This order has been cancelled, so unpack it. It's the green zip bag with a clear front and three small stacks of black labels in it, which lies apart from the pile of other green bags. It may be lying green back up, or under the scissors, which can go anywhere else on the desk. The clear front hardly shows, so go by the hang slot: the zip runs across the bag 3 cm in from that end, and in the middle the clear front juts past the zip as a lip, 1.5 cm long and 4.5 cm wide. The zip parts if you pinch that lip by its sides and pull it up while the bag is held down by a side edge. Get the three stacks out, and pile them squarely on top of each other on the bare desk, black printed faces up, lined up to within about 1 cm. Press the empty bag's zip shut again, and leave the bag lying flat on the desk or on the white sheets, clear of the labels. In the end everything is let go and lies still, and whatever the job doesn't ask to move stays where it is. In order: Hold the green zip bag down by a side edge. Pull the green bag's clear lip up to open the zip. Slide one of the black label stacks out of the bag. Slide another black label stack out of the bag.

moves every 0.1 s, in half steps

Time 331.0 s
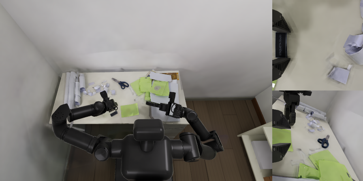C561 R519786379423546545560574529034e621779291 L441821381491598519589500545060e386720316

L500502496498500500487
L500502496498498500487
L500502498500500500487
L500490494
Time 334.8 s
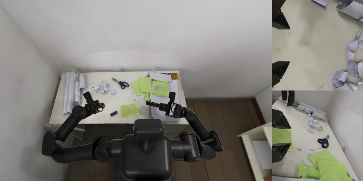C561 R519786379423546545560574529034e621779291 L416803370490598517586500551075e378741283

L494494504
hold
hold
hold
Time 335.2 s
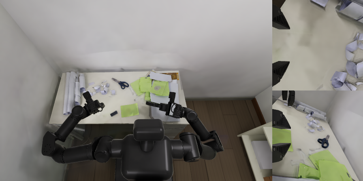C561 R519786379423546545560574529034e621779291 L416802370490598517586500551075e378742282

hold
hold
hold
hold
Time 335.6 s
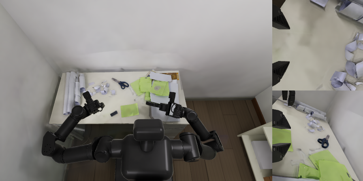C561 R519786379423546545560574529034e621779291 L416802370490598518586500551075e378742282

hold
hold
hold
hold
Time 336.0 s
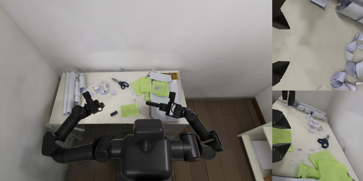C561 R519786379423546545560574529034e621779291 L416802370490598518586500551075e378742282

done
